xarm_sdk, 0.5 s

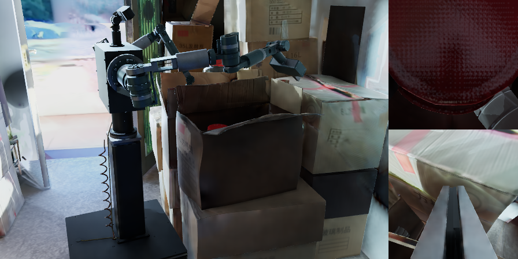R 835 -234 1104, 77 24 -59, 28 -96 -1, 0. L 374 167 769, -24 -19 -95, -63 78 0, 78. Camera -295 -1652 1468, 35 87 -34, 93 -38 0
right.set_servo_cartesian([834.7, -233.9, 1104.2, -178.8, -53.8, 15.6])
right.set_gripper_position(0)
left.set_servo_cartesian([374.4, 166.7, 769.1, 180.0, -17.7, -141.1])
left.set_gripper_position(829)

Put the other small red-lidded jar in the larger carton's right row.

right.set_servo_cartesian([833.3, -232.1, 1103.9, -179.3, -53.9, 16.6])
left.set_servo_cartesian([372.4, 166.8, 754.0, 179.6, -17.7, -141.0])
left.set_gripper_position(614)
